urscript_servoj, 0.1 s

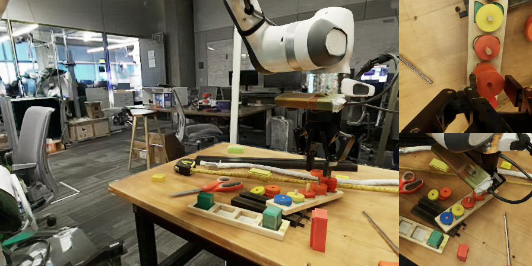R joints -2 29 -3 -103 1 128 3, 632 -64 80, -8 -2 -100, 16 99 -3, 35. Camera 63 -305 298, 63 74 -22, 76 -65 -3
servoj([-0.0425, 0.5096, -0.0556, -1.7920, 0.0147, 2.2355, 0.0594])
rq_move(144)

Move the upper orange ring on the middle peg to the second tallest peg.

servoj([-0.0427, 0.5162, -0.0557, -1.7831, 0.0146, 2.2297, 0.0594])
rq_move(254)
